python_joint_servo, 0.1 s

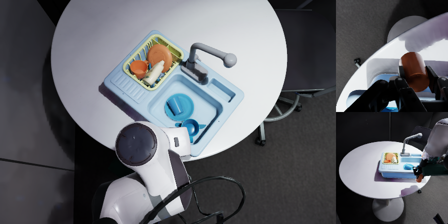R joints 5 9 4 -142 -14 157 58, 499 70 95, 12 -8 -99, 59 81 1, 35. Camera 392 44 821, 29 0 -96, 0 -100 0
arm.servo_j([0.089, 0.149, 0.061, -2.482, -0.247, 2.732, 1.008])
arm.gripper.move(0.035)

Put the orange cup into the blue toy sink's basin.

arm.servo_j([0.076, -0.043, 0.069, -2.451, -0.139, 2.505, 0.898])
arm.gripper.move(0.000)
